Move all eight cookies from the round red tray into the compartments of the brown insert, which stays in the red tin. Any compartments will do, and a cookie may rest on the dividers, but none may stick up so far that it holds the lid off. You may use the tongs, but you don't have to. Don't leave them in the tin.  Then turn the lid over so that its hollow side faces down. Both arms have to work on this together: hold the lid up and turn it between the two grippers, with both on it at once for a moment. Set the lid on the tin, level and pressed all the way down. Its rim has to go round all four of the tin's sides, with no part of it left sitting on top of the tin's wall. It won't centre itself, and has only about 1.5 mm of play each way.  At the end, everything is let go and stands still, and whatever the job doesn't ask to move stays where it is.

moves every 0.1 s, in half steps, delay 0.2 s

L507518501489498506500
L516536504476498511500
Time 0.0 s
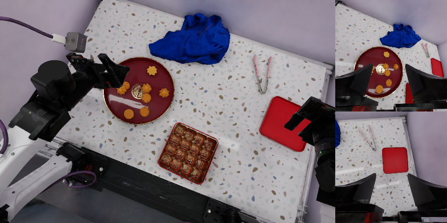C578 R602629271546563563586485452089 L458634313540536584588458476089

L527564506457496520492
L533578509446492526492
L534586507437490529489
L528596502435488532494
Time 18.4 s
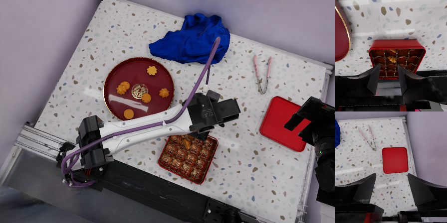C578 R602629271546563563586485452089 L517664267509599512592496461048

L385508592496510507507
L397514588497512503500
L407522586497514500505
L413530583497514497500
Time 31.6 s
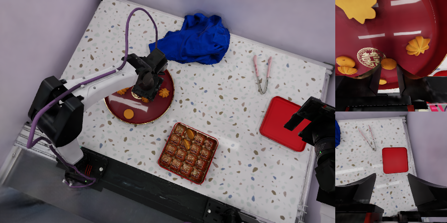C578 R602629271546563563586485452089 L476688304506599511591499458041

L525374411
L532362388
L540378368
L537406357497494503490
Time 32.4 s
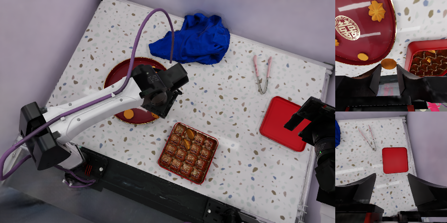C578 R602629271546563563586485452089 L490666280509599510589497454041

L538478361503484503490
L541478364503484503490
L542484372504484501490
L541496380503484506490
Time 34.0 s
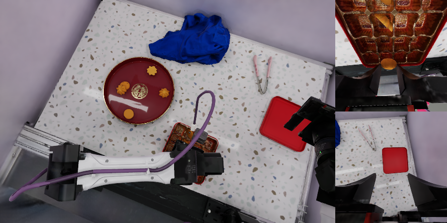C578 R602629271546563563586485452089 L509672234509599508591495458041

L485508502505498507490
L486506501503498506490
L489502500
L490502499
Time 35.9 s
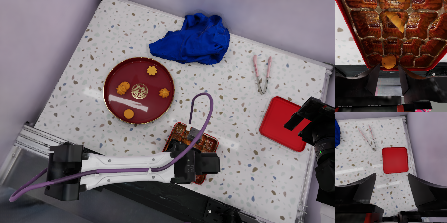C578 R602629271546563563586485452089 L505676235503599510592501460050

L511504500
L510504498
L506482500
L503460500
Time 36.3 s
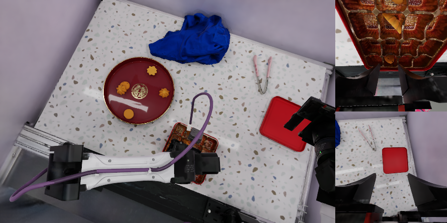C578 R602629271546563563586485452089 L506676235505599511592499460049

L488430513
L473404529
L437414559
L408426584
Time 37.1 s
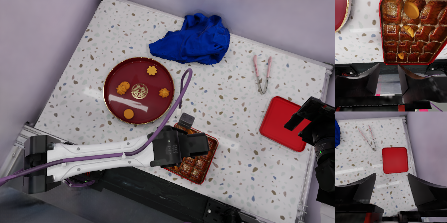C578 R602629271546563563586485452089 L496665248507599512593498462049

L396488597499510499507
L399488597498510496500
L410498591500512494500
L420508587501514493500
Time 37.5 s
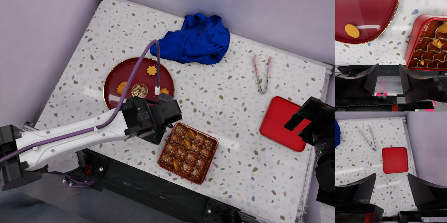C578 R602629271546563563586485452089 L481665262502599511593502463055

L432528576501516493500
L440540567501514493500
L456550560501514490505
L464556557502512489505
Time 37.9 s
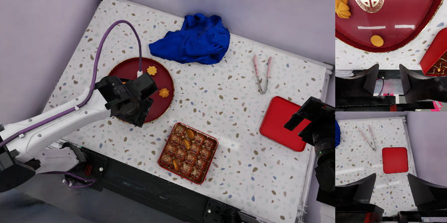C578 R602629271546563563586485452089 L466668276501599510593503463057

L483562545505510488500
L497570533504508490500
L511566521502508491500
L513558518502504491500
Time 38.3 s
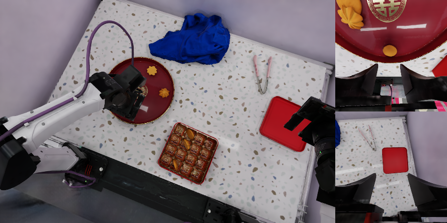C578 R602629271546563563586485452089 L456678283501600510592503460061

L513538518504502490500
L513522515504500490500
L512510514502500491500
L509504511500500492500
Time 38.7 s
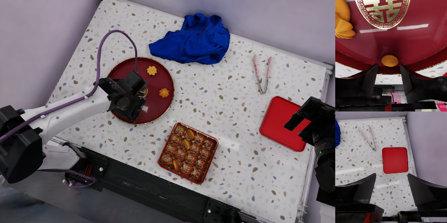C578 R602629271546563563586485452089 L456687284502599510591503458061

L505504507
L502502504
hold
hold
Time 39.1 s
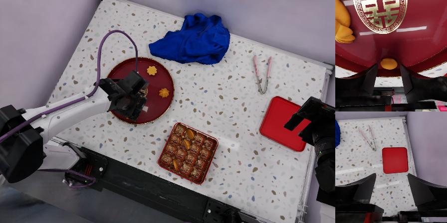C578 R602629271546563563586485452089 L457688285504599512591501458061

hold
hold
hold
hold
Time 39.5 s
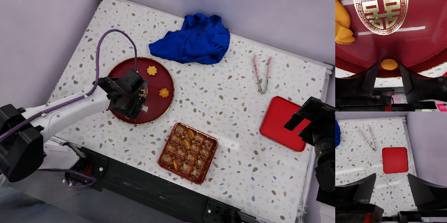C578 R602629271546563563586485452089 L457688286506599511591499458061

hold
L500506500500500503493
L500512500500500503493
L500510500501500501460
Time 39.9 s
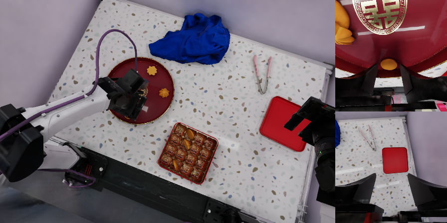C578 R602629271546563563586485452089 L458688286506599510591499458061

L500506500501500501460
L500504500501500501460
L499504499501500501460
L500504500501500501460
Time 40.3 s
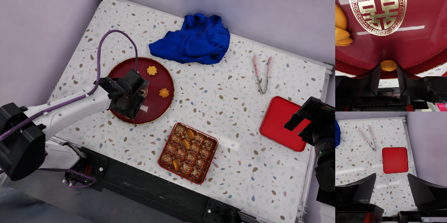C578 R602629271546563563586485452089 L458689285507599510590498457042

L500504500501500501460
L500480500
L500456497
L520418478
L541382462
L567358445
L578354428503496497490
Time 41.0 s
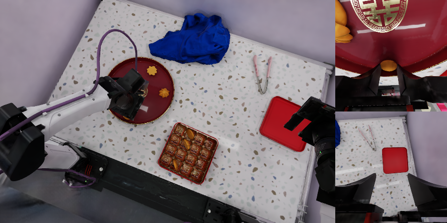C578 R602629271546563563586485452089 L457688284505600508591499458042

L577386408499490501490
L575416395497486506490
L579448388496486507490
L588470390498484509490
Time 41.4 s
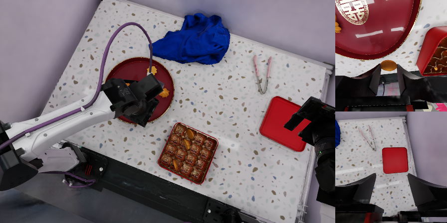C578 R602629271546563563586485452089 L474668275510599511588496453042

L592482397498482509490
L597484401500482506490
L599480401501482501490
L601478403503484500490
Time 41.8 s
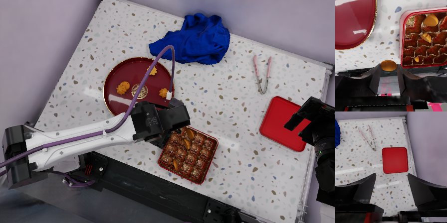C578 R602629271546563563586485452089 L490665257508599509588497452042

L597480404503484503490
L593486409503486503490
L573504424504486504490
L556520440504488504490
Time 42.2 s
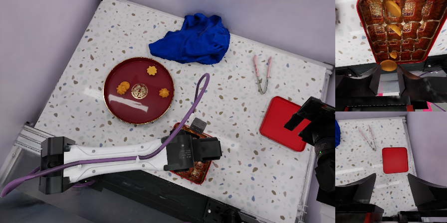C578 R602629271546563563586485452089 L508665241509599508589496454042

L524530468503488506490
L508534488504490504490
L503522500504492501490
L501514501504494498490
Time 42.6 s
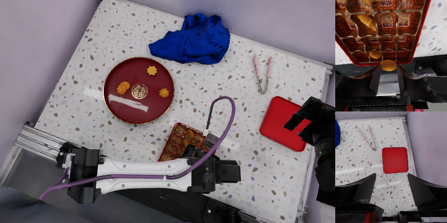C578 R602629271546563563586485452089 L517671231506599508590498456042

L503504503504494498490
L503498503504496498490
L501494501504496498490
L499494501
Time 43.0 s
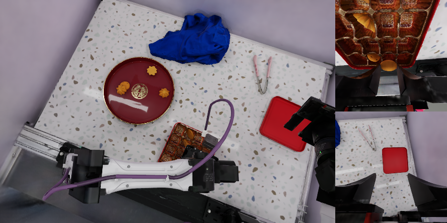C578 R602629271546563563586485452089 L517674230506599508590498457042

L499494501
L497492503
L497492503
L497492503
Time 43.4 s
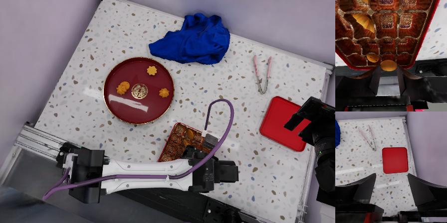C578 R602629271546563563586485452089 L517675231506599509591498458042

L499492501
L497492500
L499492501
L500492500
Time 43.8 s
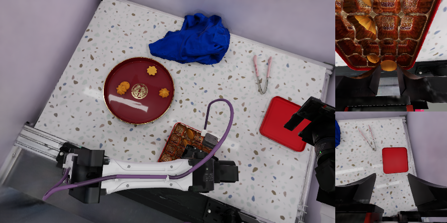C578 R602629271546563563586485452089 L518675231506599510591498459042

L500492500
L501500499
L504508498
L504508498501500499514
L503508500500500500508
L501508499500500500508
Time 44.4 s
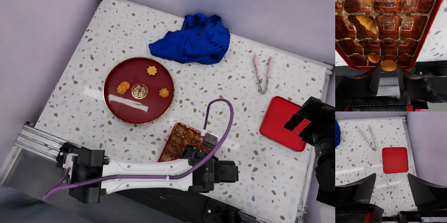C578 R602629271546563563586485452089 L517675231506599511591499460042

L501508499
L501508499
L501508499
L501508499
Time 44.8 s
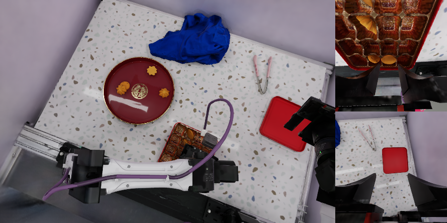C578 R602629271546563563586485452089 L517675231506599511591499460050

L500484497
L499460499
L491432524501510499500
L485408552503520497500
L465424593506534497500
L451440632507544495500
L444454655508552491500
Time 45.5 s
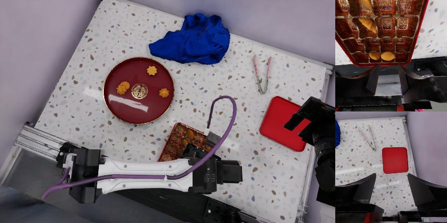C578 R602629271546563563586485452089 L518669233508599511590498456050

L444470658508558491500
L455482649510566490505
L466486643507570487505
L469486640508570486506
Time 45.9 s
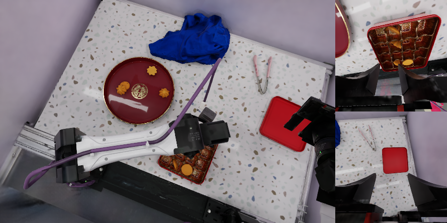C578 R602629271546563563586485452089 L509664257509599512581500441051

L470484641506570484500
L470486641508572483500
L470490641508572480500
L478508627506570481500
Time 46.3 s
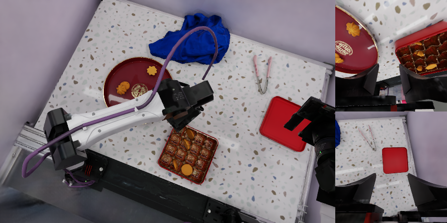C578 R602629271546563563586485452089 L501665280513598512563500423056

L486526612508566483500
L497550595506564484505
L502574583505562486505
L505594559501548490500
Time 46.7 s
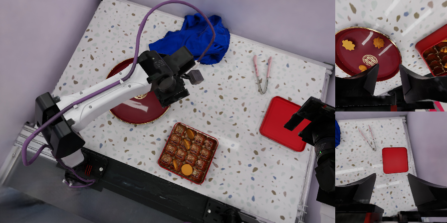C578 R602629271546563563586485452089 L495665300521597510542500409057

L509600544501534490500
L518586525500522489500
L523572516501516487500
L525550515501510487500
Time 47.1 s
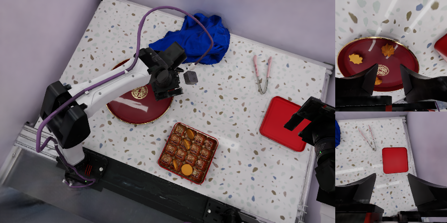C578 R602629271546563563586485452089 L492678308523597506525501403061

L522536512501508487500
L520524511500506489500
L514518508498506490500
L512514505497506492500
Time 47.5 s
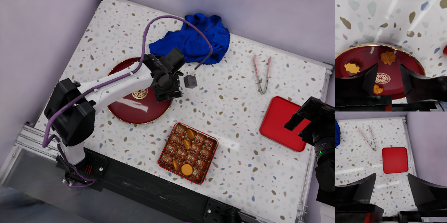C578 R602629271546563563586485452089 L493685309525597507521502402061

L510514504495506493500
L508516500494506495500
L508514500494506495500
L507514501494504495500
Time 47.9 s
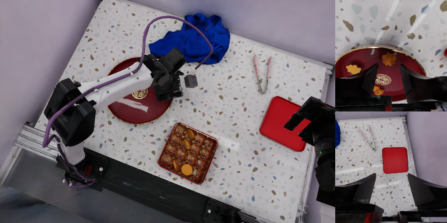C578 R602629271546563563586485452089 L494685310526596508521502402061

L504506504497502494500
L503500503
hold
hold
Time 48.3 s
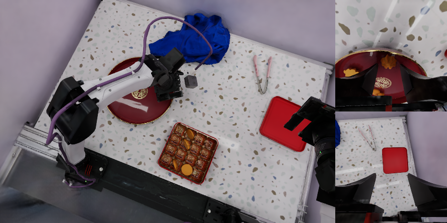C578 R602629271546563563586485452089 L495687310528596505519499402061

hold
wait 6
L500502500500500500494
L500508500500500500494
L501508501500500500460
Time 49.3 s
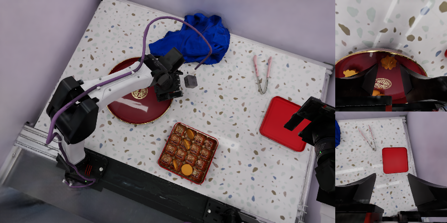C578 R602629271546563563586485452089 L495687310529596504519499402060

L501506501500500500460
L503504503500500500460
L501504501500500500461
L501502501500500500461
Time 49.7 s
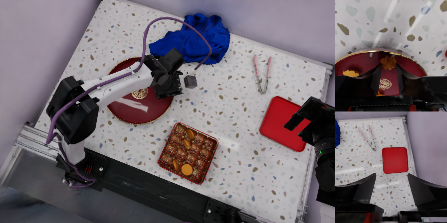C578 R602629271546563563586485452089 L495688310529596504519499402039

L501504501500500500461
L503480500
L503456497
L514420473500510500490
L526384451500518500490
L539364422501528499490
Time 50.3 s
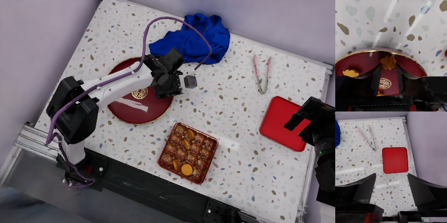C578 R602629271546563563586485452089 L495687310528596504519499402039

L548352398503536497490
L552376376501540499490
L550406366500540500490
L550442358497538503490
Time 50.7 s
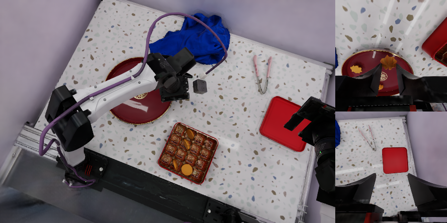C578 R602629271546563563586485452089 L501675303529596502509499400039

L551464356497538503490
L557468359499536501490
L563470365500532500490
L563478370500530500490
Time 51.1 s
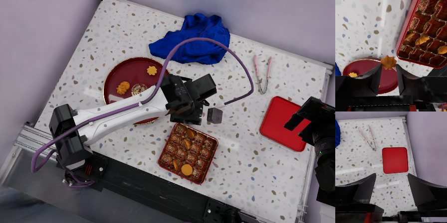C578 R602629271546563563586485452089 L512666280528596495484499401039

L560496376500528503490
L543526398499522507490
L532544418499516507490
L517552455500506506490
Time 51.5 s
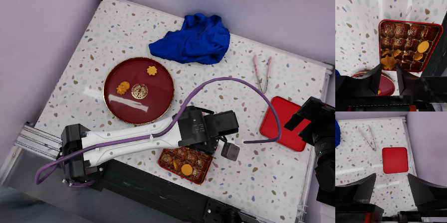C578 R602629271546563563586485452089 L524662259530595489464501407039

L513552482
L507546498
L506536503
L509522502
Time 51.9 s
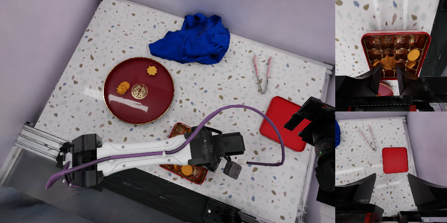C578 R602629271546563563586485452089 L526669250526596487458499409039

L509514502
L504512501
L501512501
L499512501
